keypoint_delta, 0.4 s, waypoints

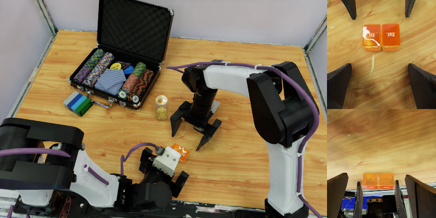R 81 698 341, -16 95 -27, 83 -2 -55, 86. L 22 699 251, 50 36 79, 84 4 -55, 87. Camera 719, 0 84 55, 100 0 0

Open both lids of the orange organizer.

R500500500496500502504500498 L512512513506471507505476505
